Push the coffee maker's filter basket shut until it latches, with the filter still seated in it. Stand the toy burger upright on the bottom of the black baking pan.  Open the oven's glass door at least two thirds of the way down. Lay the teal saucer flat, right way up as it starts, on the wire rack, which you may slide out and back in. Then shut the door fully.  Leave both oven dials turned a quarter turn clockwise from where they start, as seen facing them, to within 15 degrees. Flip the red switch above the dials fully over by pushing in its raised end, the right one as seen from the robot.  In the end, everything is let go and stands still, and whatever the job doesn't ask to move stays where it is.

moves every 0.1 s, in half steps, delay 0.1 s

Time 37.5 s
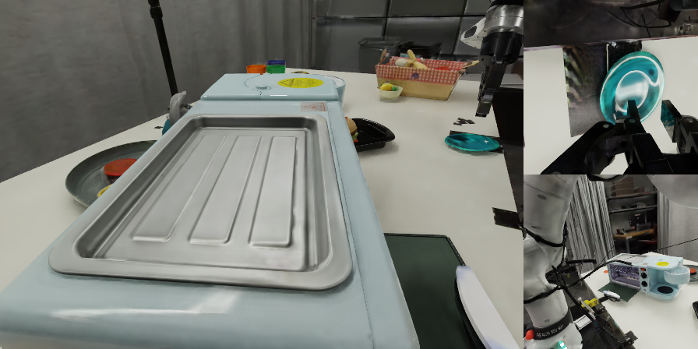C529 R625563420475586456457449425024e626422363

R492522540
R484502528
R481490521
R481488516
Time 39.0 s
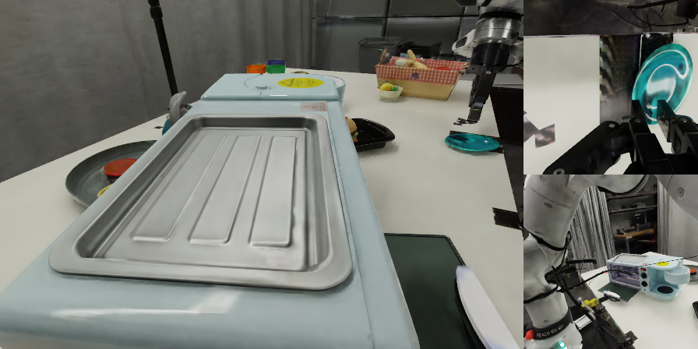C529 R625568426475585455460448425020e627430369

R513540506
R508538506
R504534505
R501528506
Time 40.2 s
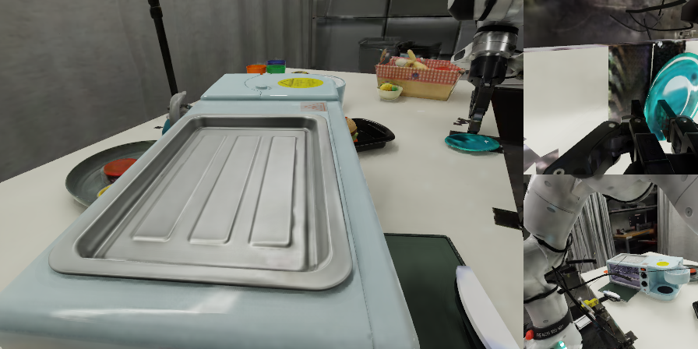C529 R626574424475584452459446426020e627434371

R502514511507500500500
R500512507
R499508504
R499504502
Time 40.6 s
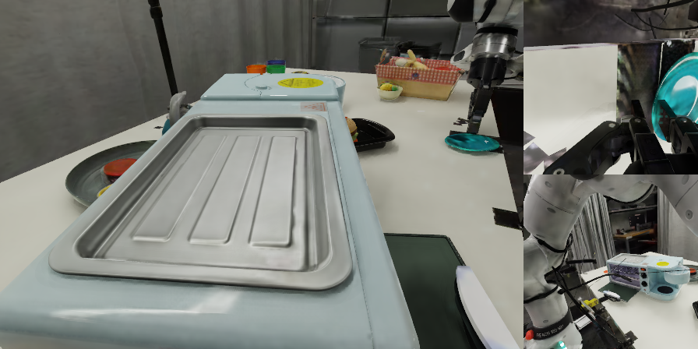C529 R626576425476585454459448425020e627435372

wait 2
R499504497
R499504497
R499500497
R499496497
R499494497
R499490497
R499490497
R499490497
R497490493
R495490487
R491492482
R490492476
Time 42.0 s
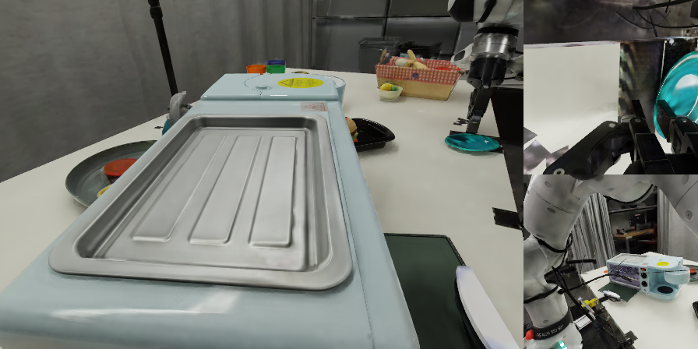C529 R626576426475586455459448425020e627435372

R488492472
R487494469
R488496472
R489498473
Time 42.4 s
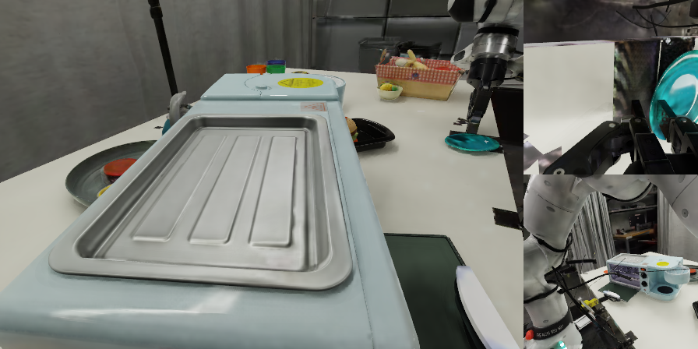C529 R625576425475586455459449425020e627434371

R491498474
R491500474
R491502474
R492504473
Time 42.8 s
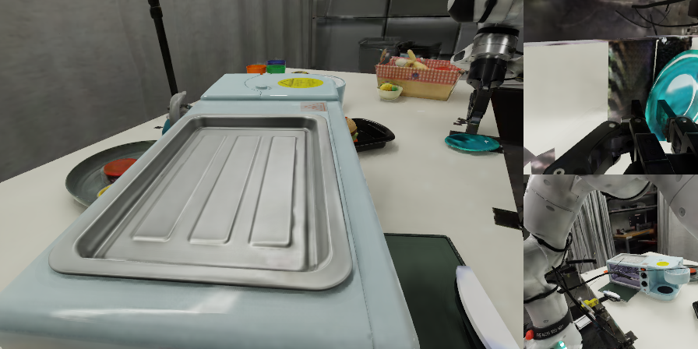C529 R624576424475586455459449424020e626433370

R493504475
R493504475
R494504477
R494504477
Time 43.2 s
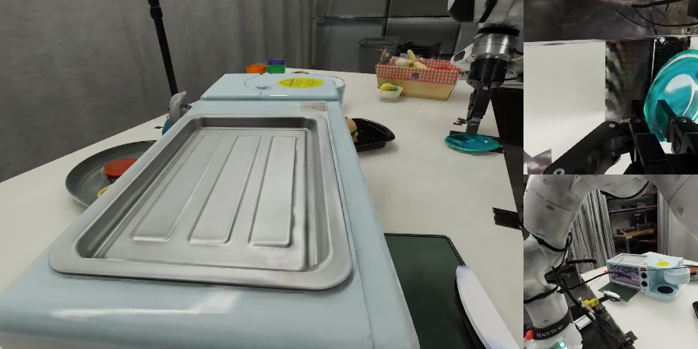C529 R624576423475586456459449424020e626432370

R496504478
R495504479
R495504479
R495504479
R497500483
R499496487
R501494491
R503490495
R503490492
R501490488
R499492487
R499494484
R497496483
R497500483
R496502481
R495504479
R495504479
R495504479
R495504479
R495504479
R495504479
R495504479
R495504479
R495504479
R495508479
R495512479
R495512479497498498481
R495512479497498498481
R495510479497498498484
R497508483498498499490
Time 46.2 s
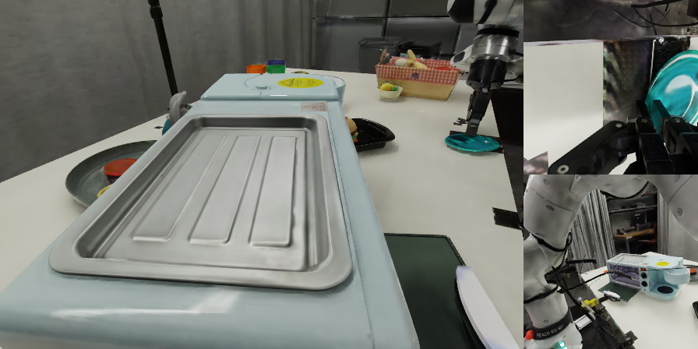C529 R623576423475586456459449424011e626432370

R497508483498498499490
R497508483498498499490
R497508483
R497508483
R497508483
R499508484
R499508484
R499508484
R499508484
R499508484
R499508484
R499508484
R499508484
R500508483
R498498482493500500490
R498488482489500502490
R498470482484500506490
R498454482477500509490
R499430487473500511491
R500414490470498511492
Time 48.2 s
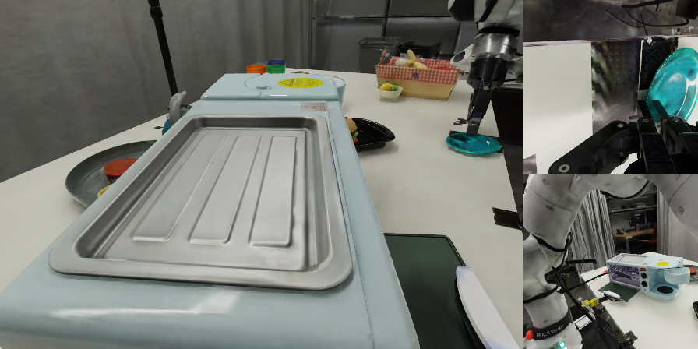C529 R622574421472583451461444427008e627432370

R492390480469500513494
R485368465469502510500
R461352444466504511500
R440340428466504511500
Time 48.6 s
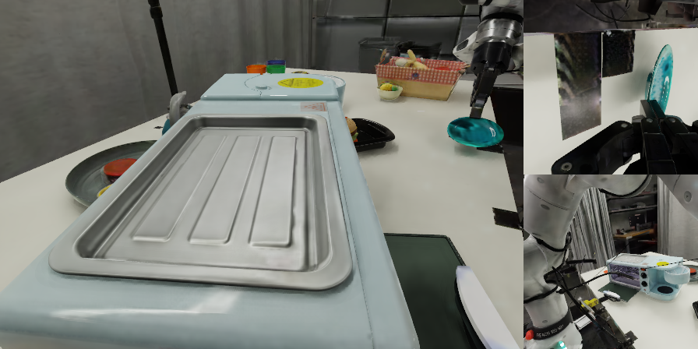C529 R619559418463572441466431436004e630430369

R409364411469506510500
R384392396471508507497
R364424383474512506497
R353446378477512506497
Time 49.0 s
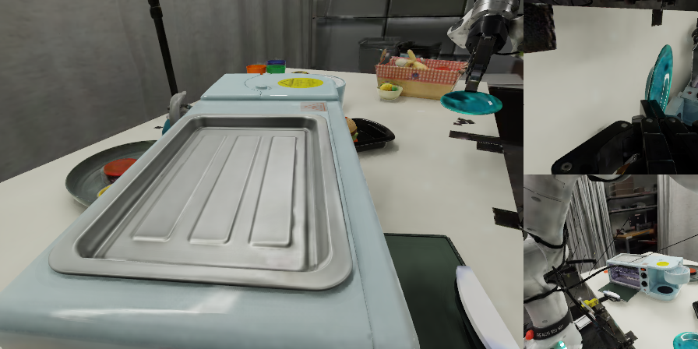C529 R603544408456562435470422446004e630423363

R355458372478512504497
R362464372481514504497
R376468362482514502497
R389468354484514501497
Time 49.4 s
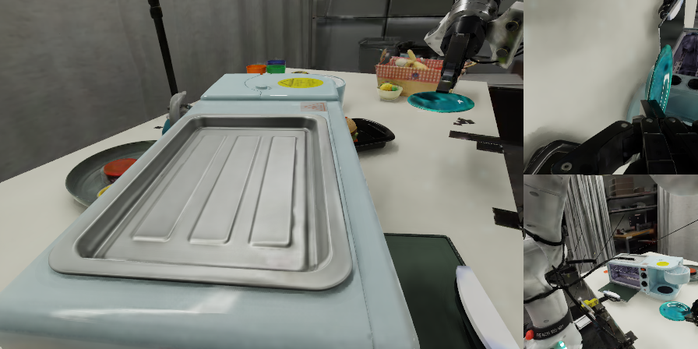C529 R582541393451554432472416454004e626418358

R411470340488512499497
R425472330492512497497
R446472317493510495497
R460472310495510497497
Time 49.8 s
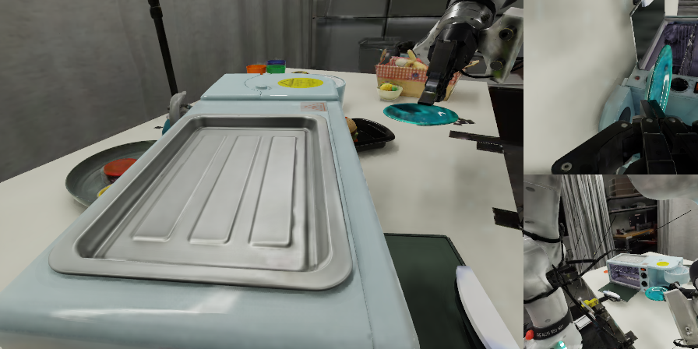C529 R566540372446548431472412461004e623412350

R470474307495508497497
R473476309498508499497
R469478312498516499497
R465478314500526500497
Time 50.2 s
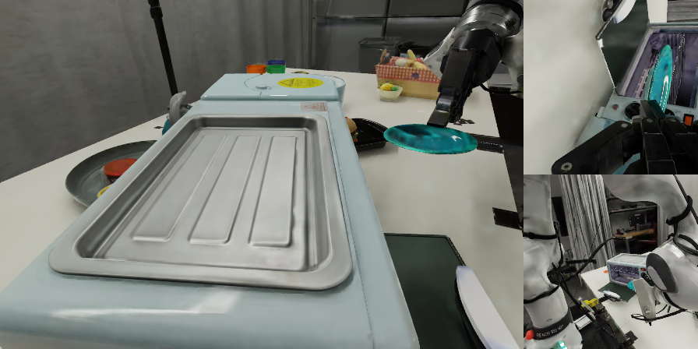C529 R558540346442546433470411465004e622405338

R461480320500532500497
R462480326501534498497
R472480360503528499497
R480478392503522499497
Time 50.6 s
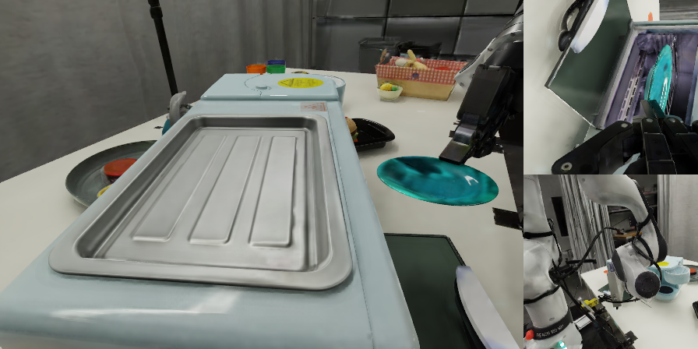C529 R550540320431545443465411472003e623399325

R490478440502512501497
R496478473501506503497
R497480493
R497482498
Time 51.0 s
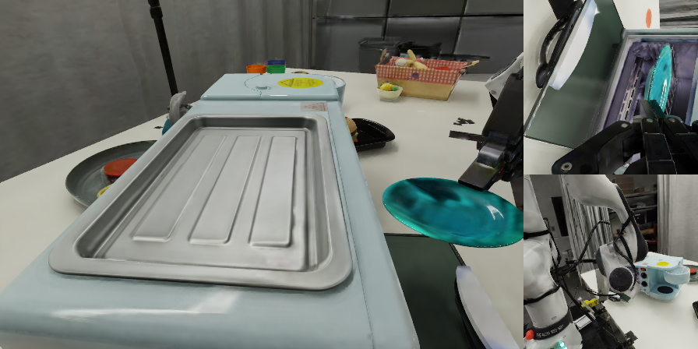C529 R549539310428546448462411474003e624397316

R497482498
R497484498
R497484498
R498486496
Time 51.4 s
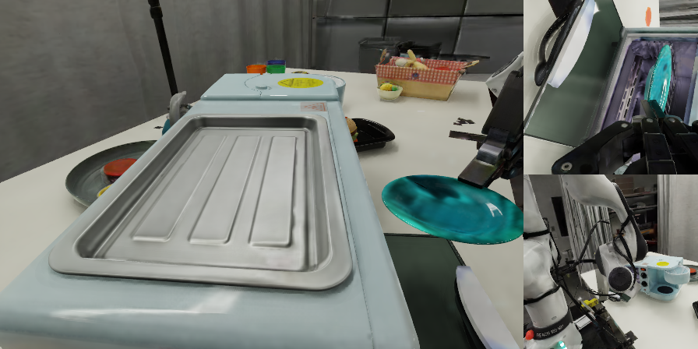C529 R549539310428546449462411473003e625397315

R497488493
R497492493
R497494493
R497496498
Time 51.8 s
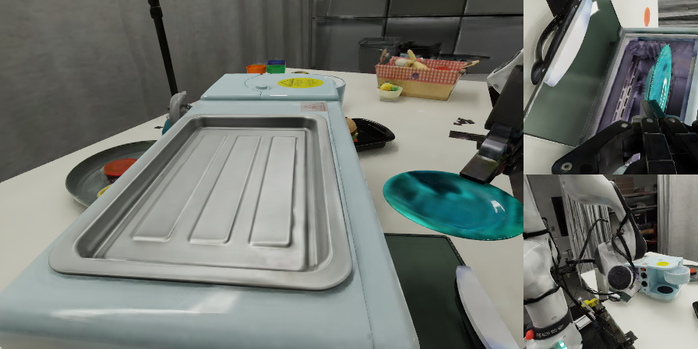C529 R548538310428546449463411473003e626396314

hold
hold
hold
hold
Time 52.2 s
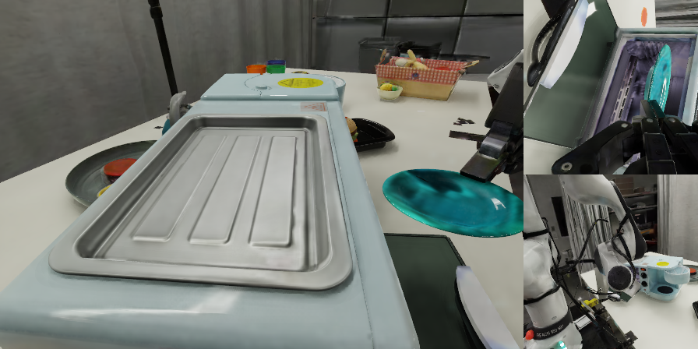C529 R548537310427545448463411474003e626396314

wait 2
R483502493501506498497
R463502487501512498497
R441502476502520497497
R427506469503522495497
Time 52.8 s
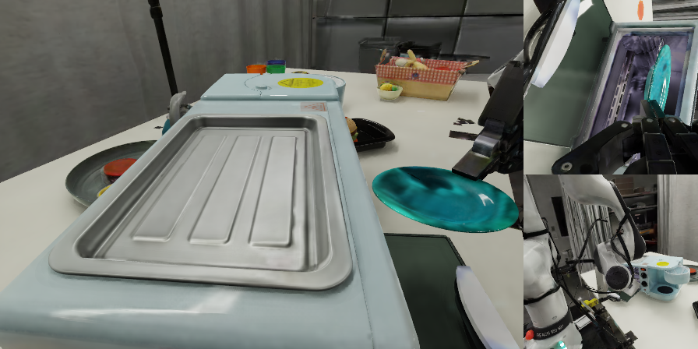C529 R545536309424544451463410477003e626396313

R419510469506524495497
R417510472506522495497
R419514481507522497497
R421518485507522497497
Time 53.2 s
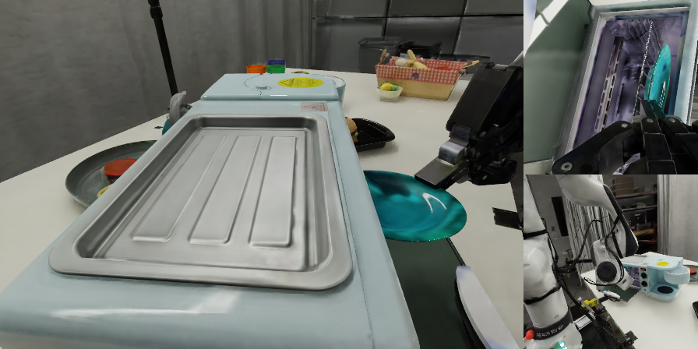C529 R534535305418543462460410483003e623396309

R423526488504522498497
R424532487504520498497
R435534489504516498497
R445536489504514498498
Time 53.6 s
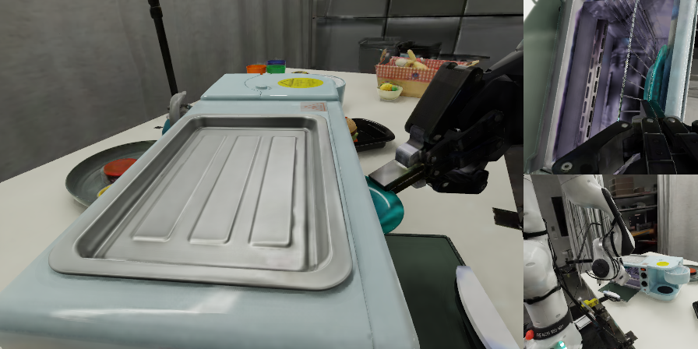C529 R523534303413541472461409489003e619398309

R454538490504510498498
R459538489503508499498
R471532490
R480526491
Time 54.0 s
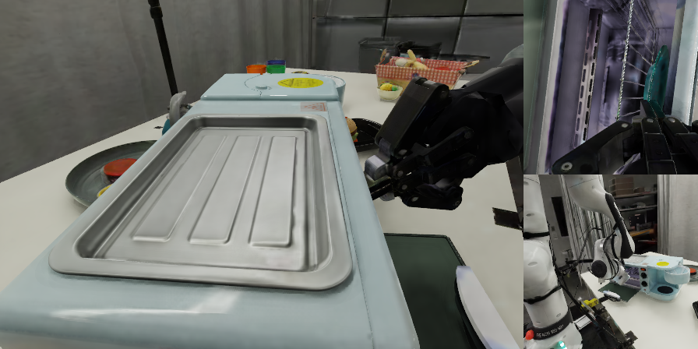C529 R517536302411540478461408492003e614400312

R487520491
R491516492
R491514492504500498514
R493512493502500497511
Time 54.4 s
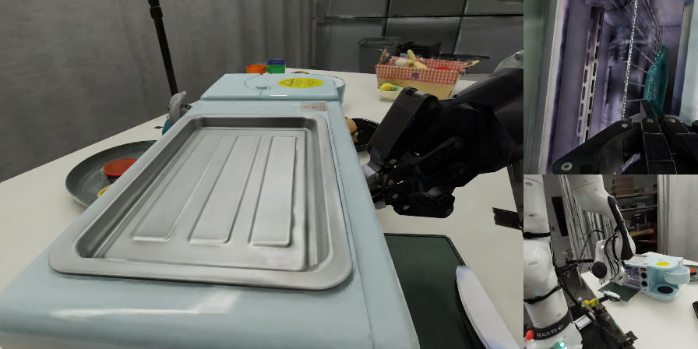C529 R515538302411540479461408492004e611401313

R495510497501500498509
R499508502
R501506506
R501502506
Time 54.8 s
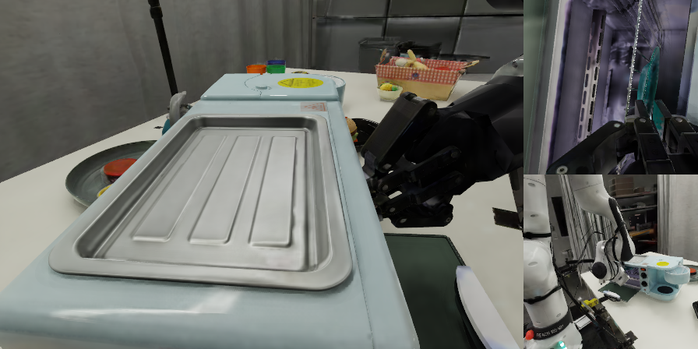C529 R515539301411540479461408491013e610402314

R502500504
hold
hold
hold
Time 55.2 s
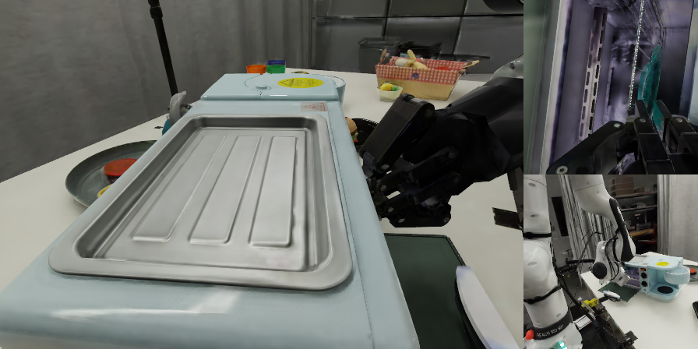C529 R515539301411540479461408491013e609402315

hold
hold
hold
hold
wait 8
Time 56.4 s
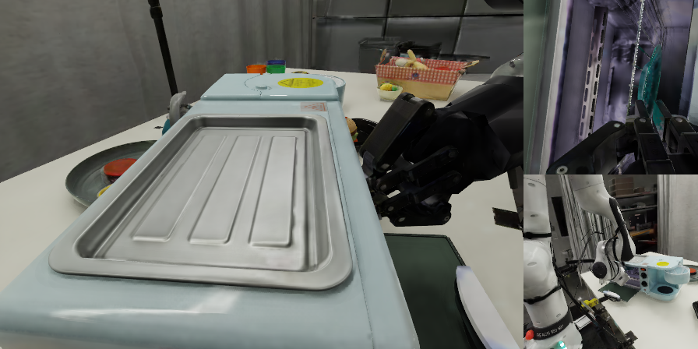C529 R515539301411540479461409491013e610402314

hold
R518498502
R534496507
R553494512
R565490518
R577496533499478502500
R584500548499456502500
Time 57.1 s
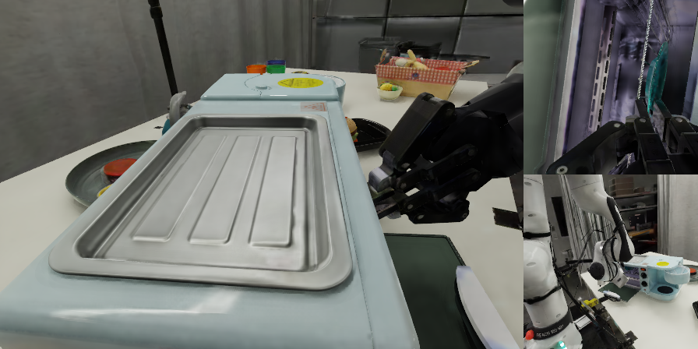C529 R521540303412543479459410489013e612401314

R593512576497436501500
R599522592496424499500
R601536593494414498500e483542624
R601548593494404498500e465560639
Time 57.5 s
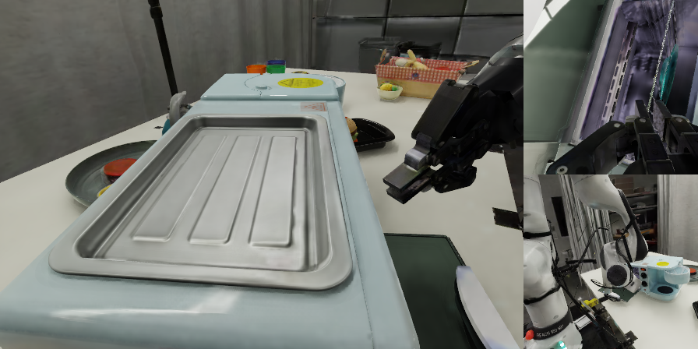C529 R533541313422545457462411475013e616400320

R596576600497402493500e446580650
R598602608501402488500e431598654
R587626603503410485500e417614646
R573642589503420485500
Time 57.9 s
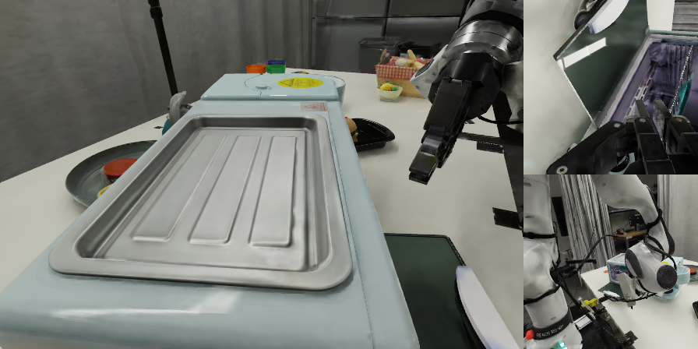C529 R546547328447551432474414456013e614406333

R544640542496446488487
R523632499491466492487
R514606469489480495490
R513584456491486496500
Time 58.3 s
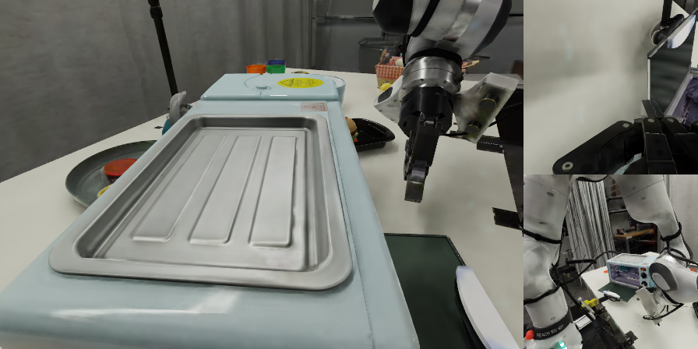C529 R551563337468555423481417448001e605418347

R511556449492490497500
R506532448494492498500
R503518446496496499500
R502512443
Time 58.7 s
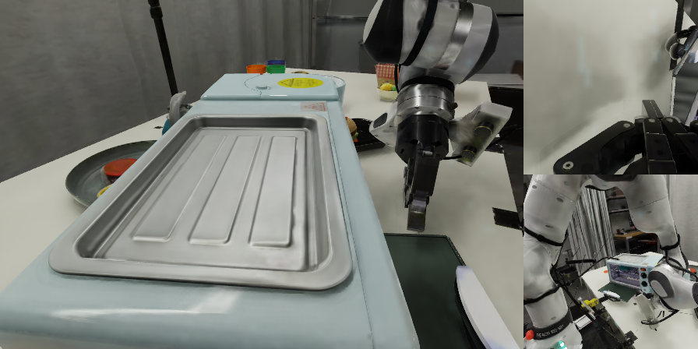C529 R551571331472554421482416449000e600424350

R507512440
R514510437
R517508451
R519506465
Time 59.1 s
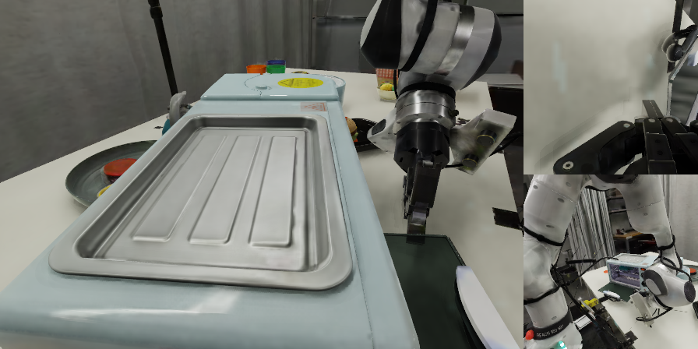C529 R549571325472554421482416449000e599424348

R519504476
R518502481
R518502481
R517502482
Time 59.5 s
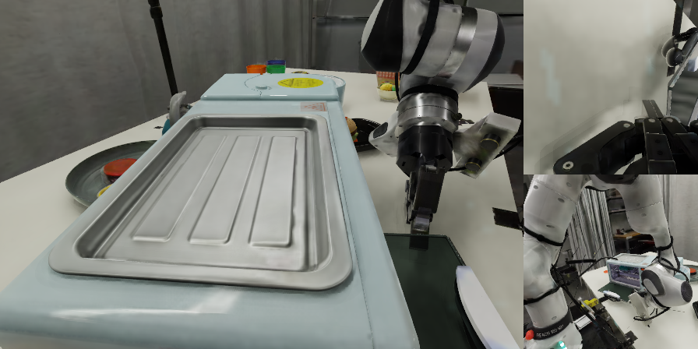C529 R549572324472554421482416449000e598424348

R515500486
R510498490
R505498493
R499496497
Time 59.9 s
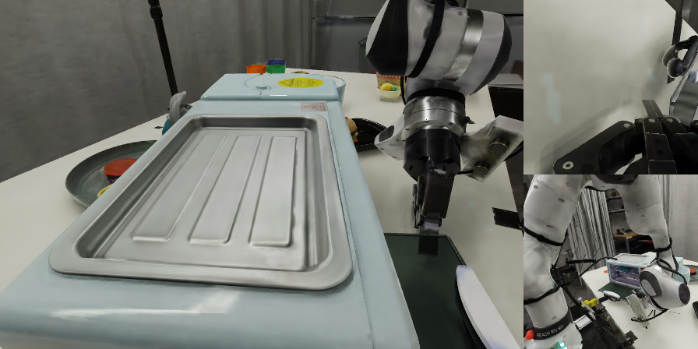C529 R552573322473554420482416449000e598424348

R497496498
R497494498
R496494499
R496494499
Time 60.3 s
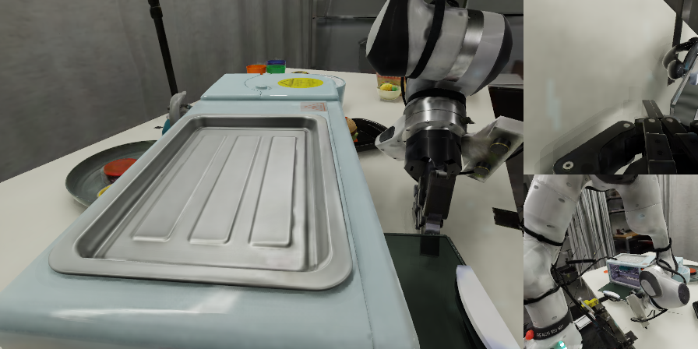C529 R552573322473554420482416449000e598424348

R496496499
R494498501
R496498502
R496498502
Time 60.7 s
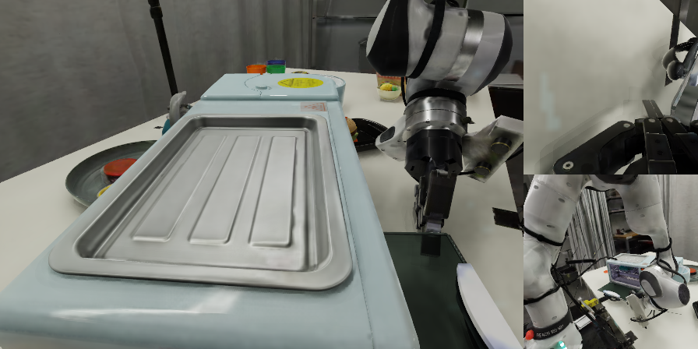C529 R552572322473553420482415450000e598424348

R496500502
R496500502
R498500503
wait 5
R500484500492514490500
R501466498486526478500
R499436494474550460500
